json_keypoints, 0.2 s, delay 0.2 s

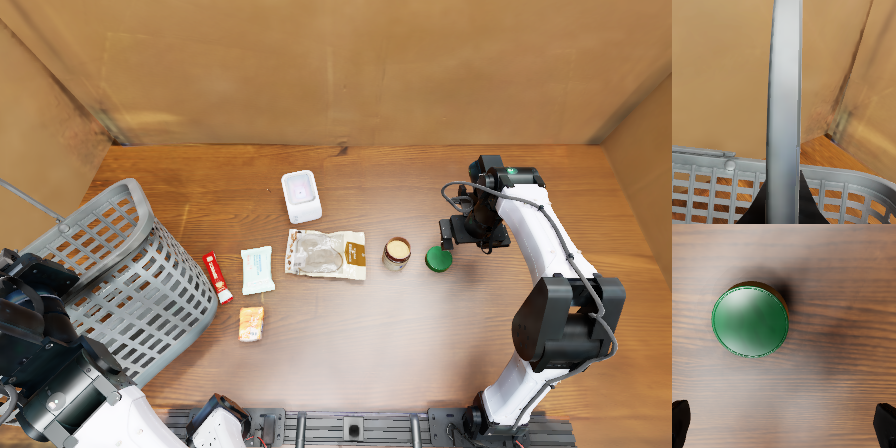R 368 -253 120, -1 0 -100, 2 -100 0, 92. L 212 489 417, 69 71 -14, 72 -67 17, 5. Camera 31 38 858, 47 1 -88, 0 -100 -1
{"right": {"points": [368.6, -253.2, 240.1, 366.4, -196.8, 120.3, 368.9, -308.8, 119.9]}, "left": {"points": [129.2, 403.7, 433.7, 220.9, 480.6, 418.9, 202.8, 497.4, 414.7]}}

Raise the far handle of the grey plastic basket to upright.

{"right": {"points": [368.6, -253.2, 240.1, 366.5, -196.9, 120.3, 369.0, -308.7, 119.9]}, "left": {"points": [158.6, 395.5, 416.6, 239.2, 484.9, 414.8, 223.4, 496.8, 411.4]}}
